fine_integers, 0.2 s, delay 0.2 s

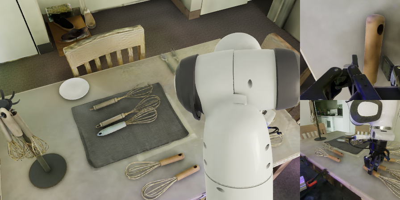R 338 -343 24, -19 -4 -98, 94 -31 -17, 41. Camera -28 204 958, 59 -24 -77, -37 -93 0
33835,-34286,2434,-24666,-17928,2710,4061

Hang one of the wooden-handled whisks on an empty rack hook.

34069,-34324,1788,-24594,-17890,2620,4066
